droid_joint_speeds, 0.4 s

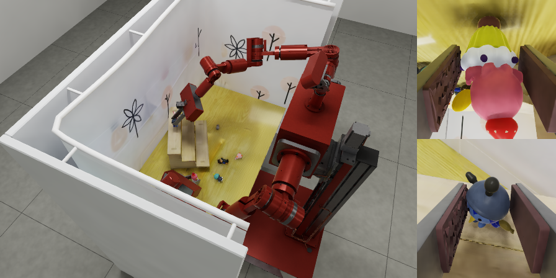R joints -10 105 30 -51 48 71 20, 555 71 226, 49 39 -78, 62 -79 0, 28. L joints -111 -87 97 -97 -54 110 -110, 386 220 37, -11 -69 -72, 99 -17 0, 39. Camera 35 825 1302, 25 -54 -80, -91 -42 0

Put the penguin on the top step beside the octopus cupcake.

[-0.03, 0.00, -0.06, 0.03, 0.01, -0.07, 0.00, 0.82, 0.00, 0.00, 0.00, 0.00, 0.00, 0.00, 0.00, 0.66]
